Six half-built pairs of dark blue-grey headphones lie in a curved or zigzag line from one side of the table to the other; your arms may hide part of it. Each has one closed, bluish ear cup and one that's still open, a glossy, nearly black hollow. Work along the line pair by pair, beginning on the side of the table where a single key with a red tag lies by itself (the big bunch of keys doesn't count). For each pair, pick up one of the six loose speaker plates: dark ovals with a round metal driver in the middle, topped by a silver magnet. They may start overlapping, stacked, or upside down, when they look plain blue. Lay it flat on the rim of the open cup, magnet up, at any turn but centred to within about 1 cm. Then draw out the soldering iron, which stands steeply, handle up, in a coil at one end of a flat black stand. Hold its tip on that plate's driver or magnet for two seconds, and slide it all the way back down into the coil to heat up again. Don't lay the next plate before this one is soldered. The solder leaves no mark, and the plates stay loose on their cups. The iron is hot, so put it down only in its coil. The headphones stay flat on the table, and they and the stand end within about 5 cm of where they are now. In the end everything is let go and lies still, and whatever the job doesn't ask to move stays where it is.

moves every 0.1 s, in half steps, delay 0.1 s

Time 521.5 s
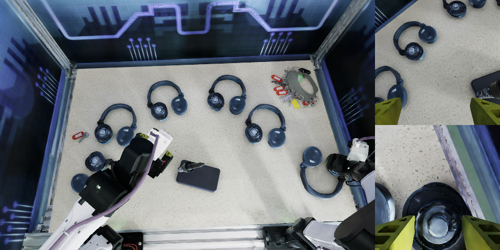C567 R634719304515588544594501467043 L471670306524569569580525446068

R500498502500500500516
R500498500500500498514
hold
hold
hold
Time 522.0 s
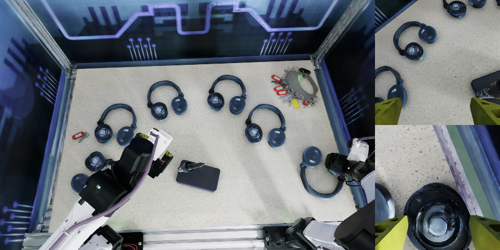C567 R634719304515588545594501467058 L471670306524569569580525446068

R500496500
R502494500
R502484500502500496500
R504472502
R496456500504500496500
R490440499507500495500
R469422493506500499510
R451418485504500502510
R428428478501500508506
R415440471497500514500
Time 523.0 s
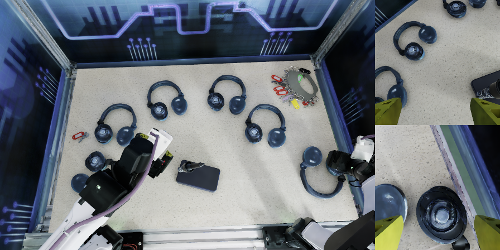C567 R631708304518585549595498468068 L471670306524569569580525446068

R417456467494502515500
R415462465494504517500
R413464463494504517500
R410464460494504515500
R429472464493506513500
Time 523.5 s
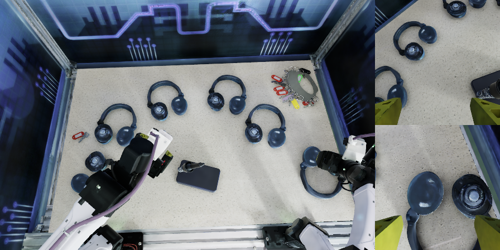C567 R616699301511585551596504472068 L471670306524569569580525446068

R432474461493508513500
R432474459491510513500
R422466458493508511500
R440468462495510508500
R442470460493512507500
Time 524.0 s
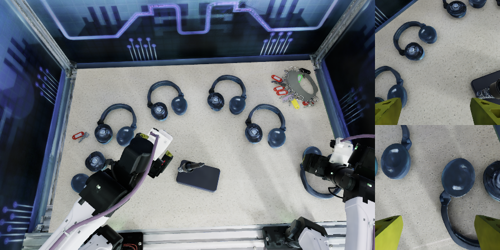C567 R600694298504585552596511475068 L471670306524569569580525446068

R440472458491512509500
R428466456493510509500
R450470461493514507500
R454472459493516507500
R452472457493518507500
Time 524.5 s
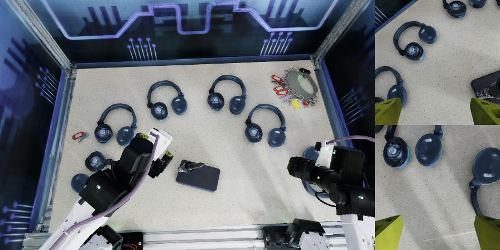C567 R585688294497586551596517478068 L471670306524569569580525446068

R438466455493514507500
R458470461496516504500
R468470462496522504500
R466472462496524504500
R452464463498520504500
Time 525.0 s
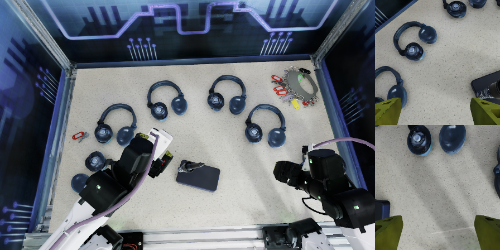C567 R570684289490586549596522481068 L471670306524569569580525446068

R471470471498522502500
R476472475498526502500
R474476477498526500500
R457468473498520500500
R476472481500520498500
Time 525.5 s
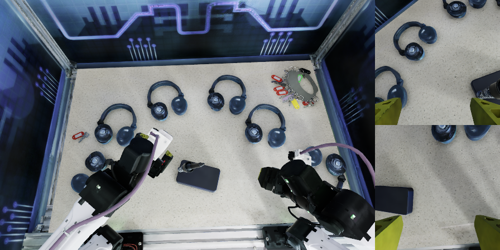C567 R556677283484586548594528482068 L471670306524568569580525446068

R479474488502524498500
R473474485504522500500
R456468481504516500500
R475472491506516501500
R474478497506518499500
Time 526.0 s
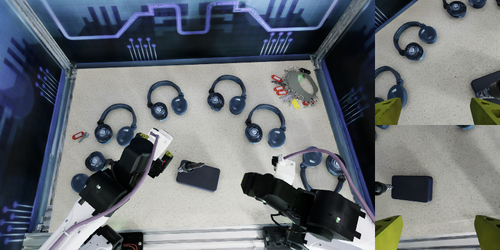C567 R542673278480586546593532480068 L471670306524568569580525446068

R466484498506516499500
R448474497508512503500
R439482504508512505500
R437490509510512505500
R432492513511510507500
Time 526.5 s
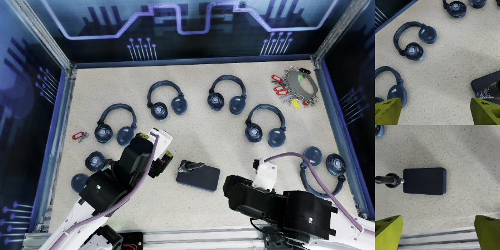C567 R530672275480587545592533477068 L471670306524568569580525446068

R425498520511510511500
R421500528513510513500
R422504532513508513500
R422510536513506513500
R423516542513506513500
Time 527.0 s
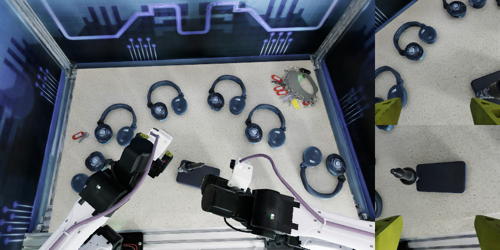C567 R515677277478586546590536476068 L471670306524568569580525446068

R433514543511506513500
R440524550511504511500
R452530555509504507500
R464532553508502505500
R477538548506502501475
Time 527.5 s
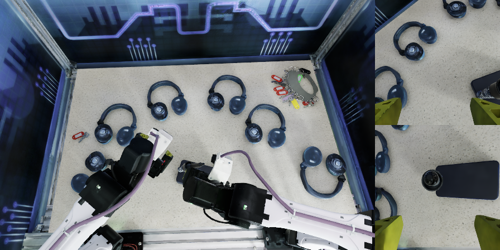C567 R502682284471583548587544476068 L471670306524568569580525446068

R486534541506500499475
R490530539506500499487
R493526531
R497524528
R499524524
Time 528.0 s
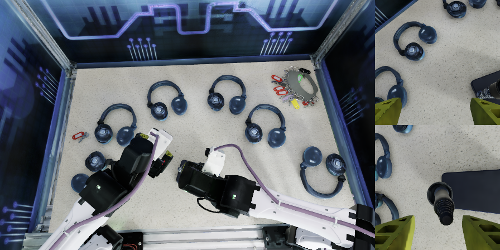C567 R498687290470581549586546477044 L471670306524568569580525446068

R503524524503502494500
R506524523503502494500
R506522521503502494500
R508522519503502494500
R508522519501502494500
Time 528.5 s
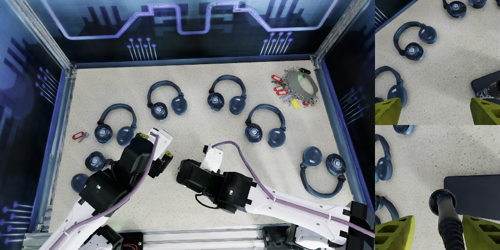C567 R497689293469581550586547478044 L471670306524568569580525446068

R508520515501502492500
R509518513501502492500
R509514509503502494500
R509510509503502494500
R509510509503502494500
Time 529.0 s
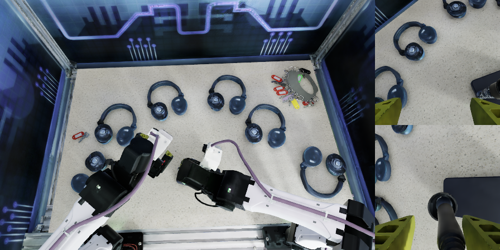C567 R496690294469581549586546478044 L471670306524568569580525446068

R511510509503502494500
R511510509503504494500
R509510507503504494500
R506506505
R506502505
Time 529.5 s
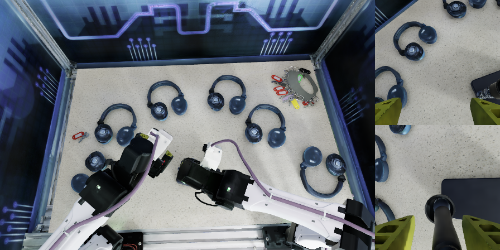C567 R497692294470582549586545477044 L471670306524568569580525446068

R506500505
R504498502
hold
hold
hold
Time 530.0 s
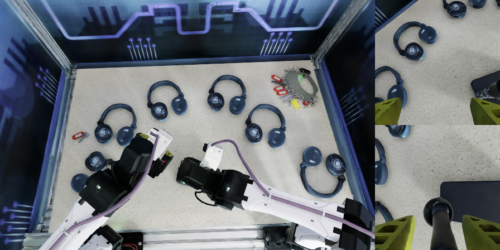C567 R497692295472581551587544477044 L471670306524568569580525446068

hold
R500500498498500500460
R500500498498500500460
R500500498498500500477
R500500498498500500484
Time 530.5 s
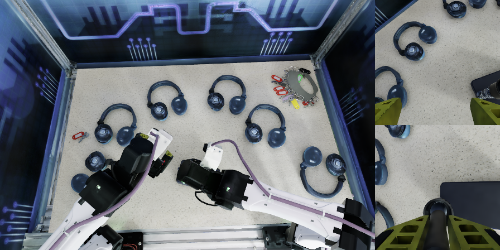C567 R498692295472581551587544477016 L471670306524568569580525446068

R500500498498500500484
R500500498498500500484
R502496498
R504494498
R506484497
R511476495
R517460494
R521446494
R529426491
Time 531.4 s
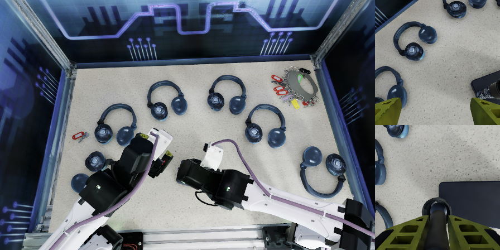C567 R498691295473582550587543477016 L471670306524568569580525446068

R537410490
R543394488501498508490
R548390487501498506490
R550388485501498506490
R552390481
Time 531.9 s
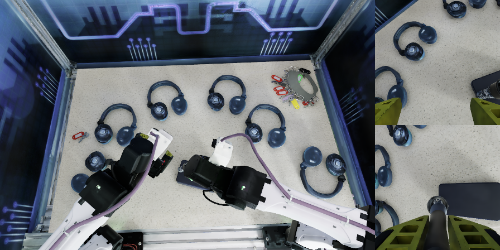C567 R504678294474582551587543476016 L471670306524568569580525446068

R566402481502498500490
R578412480502500496490
R594434482505502492490
R604448487507506489490
R589462491509506489490
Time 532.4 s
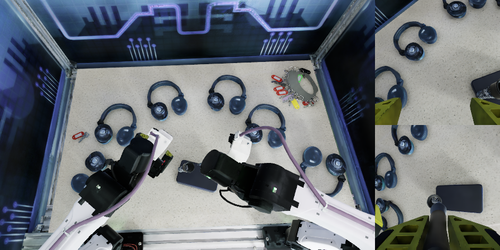C567 R514664292476582551587542474016 L471670306524568569580525446068

R591476495511508487490
R597490498512508483490
R604498501514510481490
R610502501514512481490
R610502501516512482490
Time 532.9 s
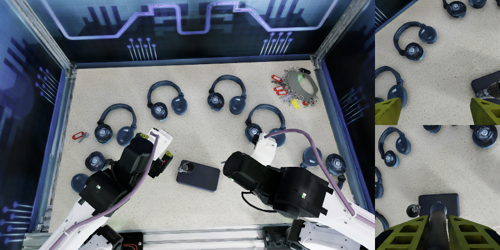C567 R530662291486582556589536470016 L471670306524568569580525446068

R610506501516512480490
R584502501514508483490
R584502503514508483490
R588504503514510481490
R602508503516512480490
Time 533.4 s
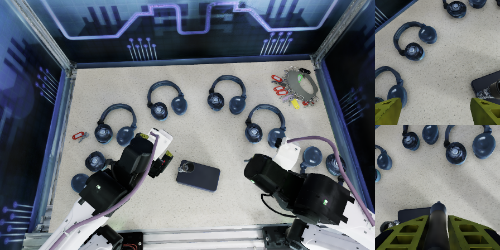C567 R546665292498579561589529465016 L471670306524568569580525446068

R582500501514508483490
R582500501514508483490
R586504503514508481490
R598510502516510480490
R574500504516506484490
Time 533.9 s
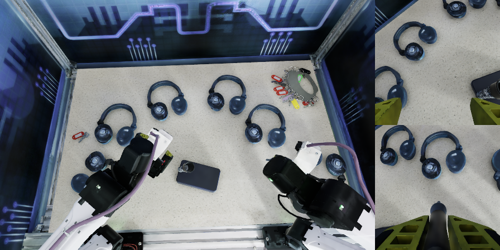C567 R563669292512576564589521459016 L471670306524568569580525446068

R568496507518506486490
R569496513520506484490
R585502513520508482490
R563494511520504486490
R559490514522502486490
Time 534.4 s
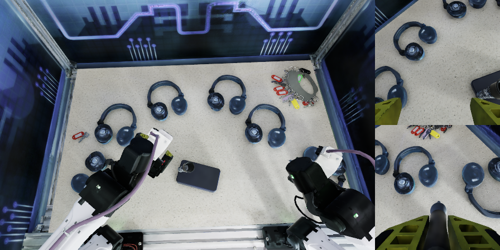C567 R580672291526572565586513451016 L471670306524568569580525446068

R561492516522500484490
R579498518522504482490
R550494517517498488490
R544486523521492488490
R545484527524490486490
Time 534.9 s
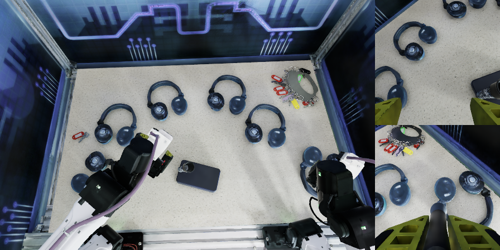C567 R596675290539565565582507443016 L471670306524568569580525446068

R566492527524496482490
R543482529524490484490
R538476536526486483490
R546474539528486479490
R561478534531492477490
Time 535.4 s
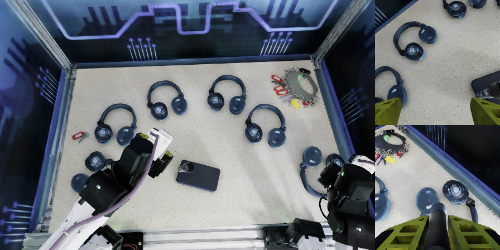C567 R609680290548561563578503438016 L471670307524568569580525446068

R561482532529492477490
R550476537531486475490
R540470540529484477490
R530470539527484477490
R522470539524486478490
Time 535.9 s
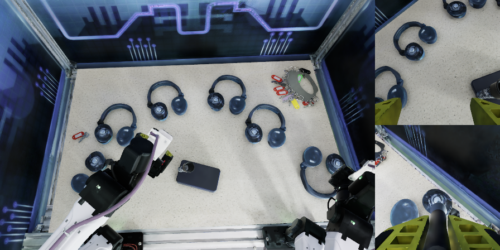C567 R622687289556556561574500433016 L471670307524568569580525446068

R519474532522488482490
R515472528520490484490
R511472525520490486490
R505474525518488486490
R502478522515490488490
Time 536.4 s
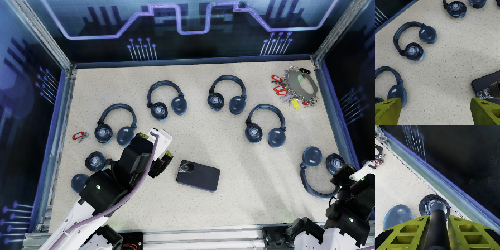C567 R625689290557553563575500434016 L471670307524568569580525446068

R502478522515490488490
R502476522515490488490
R500476522515490488490
R500472522515492490490
R502468520517492490490
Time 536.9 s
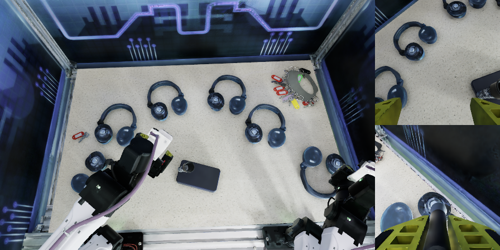C567 R625692290556553563575499434016 L471670307524568569580525446068

R502466522517492488490
R502464522517492488490
R502466520517492488490
R500464520515492490490
R500466518515492490490
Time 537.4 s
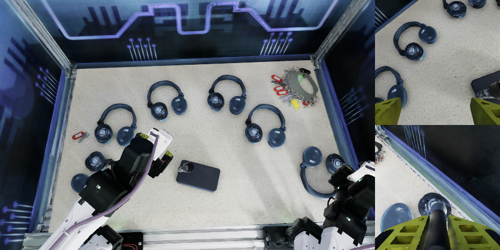C567 R625692291556552564576499435016 L471670307524568569580525446068

R501470514513494491490
R503476510509496493490
R501486506505498494490
R502492502
hold
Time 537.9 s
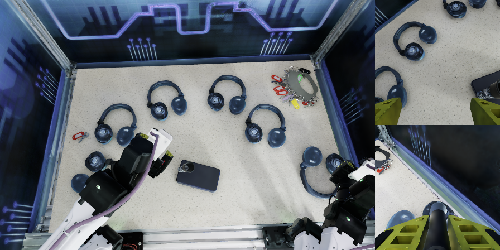C567 R625689293555547569578500437016 L471670307524568569580525446068

hold
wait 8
R498508496498502502490
R497514494498502504490
R495522491493500505490
R493528489491502507490
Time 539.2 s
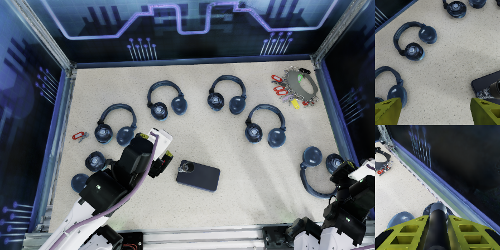C567 R625688293556546569578500437016 L471670307524568569580525446068

R491532489491500509490
R491532489491500509490
R491532487489502509490
R491532489489502511490
R491534487489502511490
